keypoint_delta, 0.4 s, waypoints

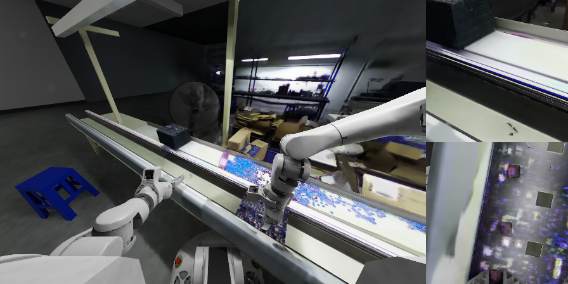R 221 576 265, 0 100 0, 39 0 92, 8. L -212 453 428, 0 46 89, 100 0 0, 118. Base. Camera 709, 0 51 86, 100 0 0

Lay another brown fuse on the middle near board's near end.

R500500500494500486505500514 L500500500505500500496500500 B500500500
